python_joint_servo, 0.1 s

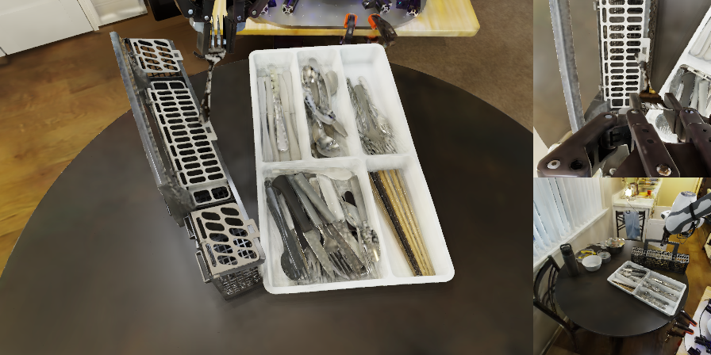R joints -60 -11 38 -142 6 153 -52, 498 -221 286, 28 -20 -94, -40 87 -30, 27. Camera 825 -152 569, -46 -2 -89, -2 100 -1
arm.servo_j([-1.053, -0.196, 0.661, -2.472, 0.112, 2.665, -0.912])
arm.gripper.move(0.027)

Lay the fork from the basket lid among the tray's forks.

arm.servo_j([-1.050, -0.238, 0.735, -2.455, 0.041, 2.533, -0.750])
arm.gripper.move(0.000)
